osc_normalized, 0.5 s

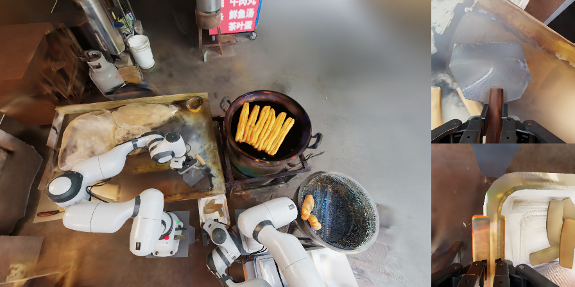R -22 -43 25, 13 2 -99, 98 12 13, 12. L 331 152 204, -11 -4 -99, -59 81 3, 20. Camera -80 -31 1335, 46 -1 -89, -3 -100 0

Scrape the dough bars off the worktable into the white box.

[0.000, 0.000, 0.000, 0.000, 0.000, 0.000, 1.00, 0.234, 0.355, 0.003, -0.018, 0.024, 0.163, 0.99]
